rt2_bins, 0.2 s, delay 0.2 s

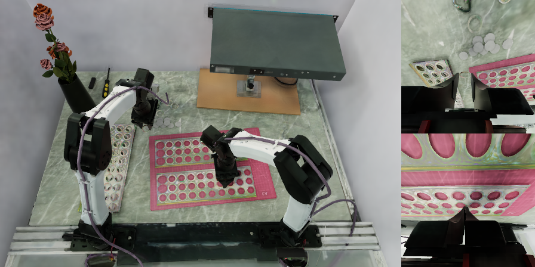R 185 -101 17, 0 -1 -100, 8 -100 1, 0. L 410 194 61, 27 -4 -96, -18 -98 -1, 30. Camera -170 6 949, 52 -2 -85, -2 -100 1

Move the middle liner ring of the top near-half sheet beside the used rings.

0 128 128 128 128 128 128 255 149 134 129 125 121 131 197
